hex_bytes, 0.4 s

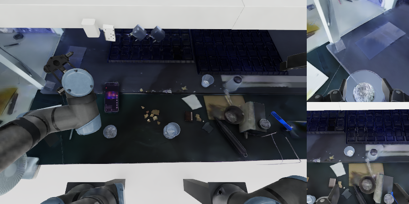R 375 292 238, -1 89 46, 100 1 2, 88. L -362 544 353, -53 71 47, 66 0 75, 61. Camera 691, 1 91 42, 100 -1 0

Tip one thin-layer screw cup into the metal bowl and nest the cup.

8008008008008008000007EE8637E97DF8047E4A86
